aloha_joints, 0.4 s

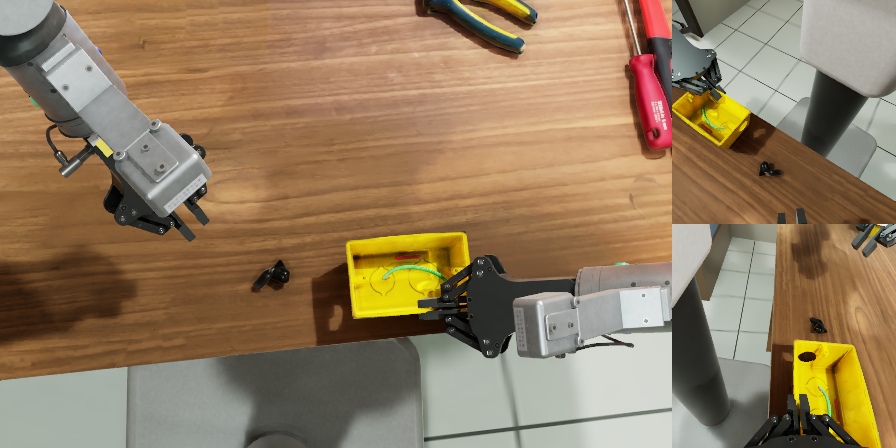R joints -55 75 20 -123 28 -13 51, 207 -139 53, 0 84 -54, 99 8 14, 2. L joints -103 47 117 -102 -44 -8 -73, 279 75 112, -46 -42 -78, -68 73 0, 10. Camera 151 0 845, 17 -7 -98, -1 -100 7
[-1.797, 0.812, 2.041, -1.776, -0.770, -0.144, -1.275, 0.14, -0.959, 1.306, 0.352, -2.151, 0.492, -0.232, 0.897, 0.03]

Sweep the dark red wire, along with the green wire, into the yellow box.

[-1.861, 0.826, 2.145, -1.756, -0.824, -0.205, -1.255, 0.15, -0.921, 1.364, 0.290, -2.126, 0.510, -0.253, 0.863, 0.00]
